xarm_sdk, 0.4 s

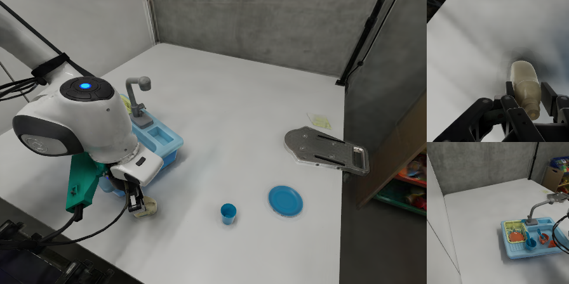R 396 -77 55, 0 1 -100, 72 69 1, 37. Camera 213 -364 567, 65 28 -71, 40 -92 1
arm.set_servo_cartesian([396.4, -77.2, 55.4, 179.7, -0.6, 133.7])
arm.set_gripper_position(355)

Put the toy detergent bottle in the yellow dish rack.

arm.set_servo_cartesian([395.7, -80.2, 61.2, 179.7, -0.6, 133.7])
arm.set_gripper_position(3)
